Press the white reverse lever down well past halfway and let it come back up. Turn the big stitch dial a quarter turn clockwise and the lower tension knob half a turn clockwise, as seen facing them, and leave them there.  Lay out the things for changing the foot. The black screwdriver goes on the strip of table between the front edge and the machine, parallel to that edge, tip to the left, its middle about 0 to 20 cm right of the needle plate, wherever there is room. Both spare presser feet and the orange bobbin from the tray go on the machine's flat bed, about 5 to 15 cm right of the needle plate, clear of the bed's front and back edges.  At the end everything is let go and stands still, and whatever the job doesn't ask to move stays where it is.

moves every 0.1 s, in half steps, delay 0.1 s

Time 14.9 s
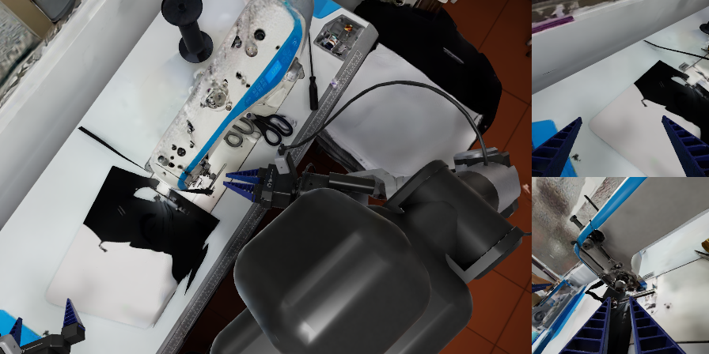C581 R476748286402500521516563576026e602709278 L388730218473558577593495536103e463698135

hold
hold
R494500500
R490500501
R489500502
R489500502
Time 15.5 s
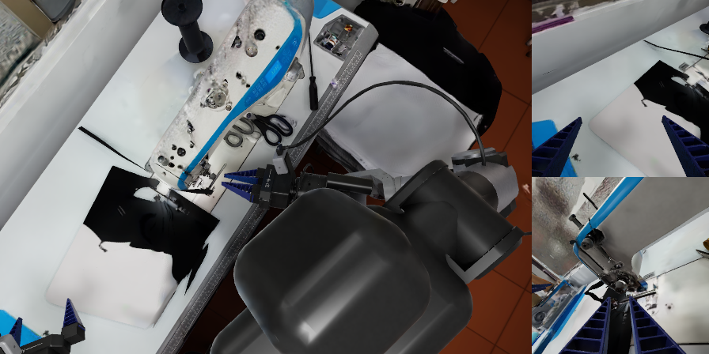C581 R475748286402500521516564575026e601709278 L388730218473558577593495536103e463698135

R490500504
R491500502
R493500504
R493500504
R493500504
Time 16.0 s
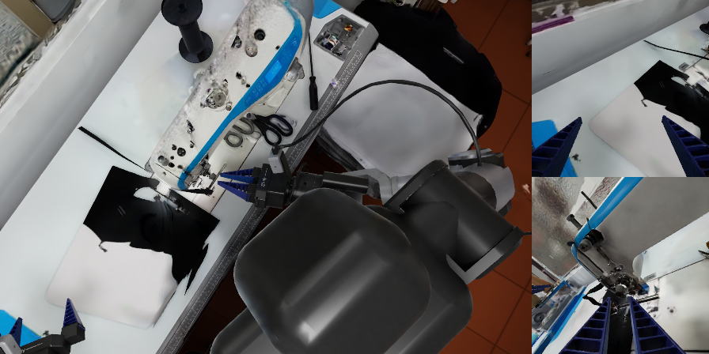C581 R473748286402500521516564575026e600710277 L388730218473558577593495536103e463698135

R493502501
R493502501
R493502501
R494500503
R493500504
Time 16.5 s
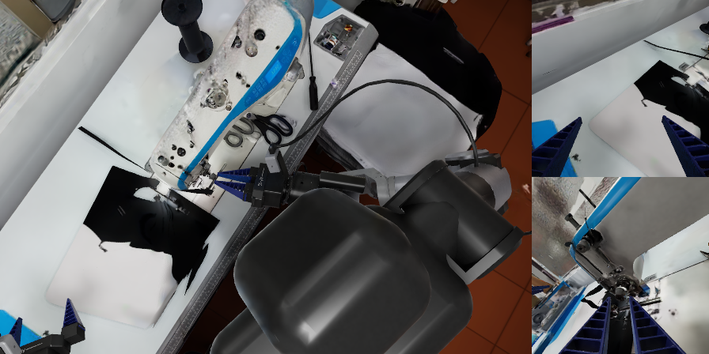C581 R471748286402500521516564575026e599711277 L388730218473558577593495536103e463698135

R494500503
R494500503
R494502503
R493500501
R494500500
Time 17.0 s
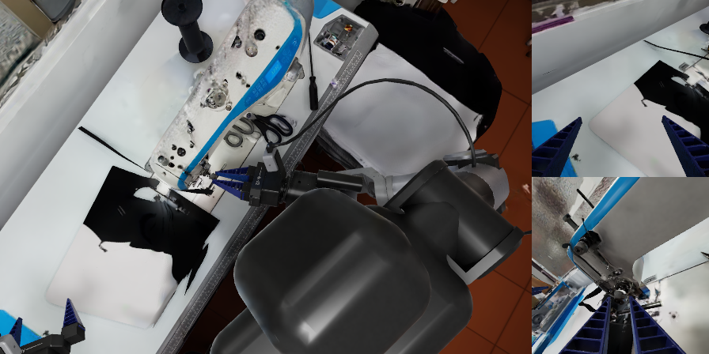C581 R470748287402500521516564575026e598711277 L388730218473558577593495536103e463698135

R497500500501498499492
R499500499501498499492
R499498499501500501486
R500498500501500501488
R499498499500500500489
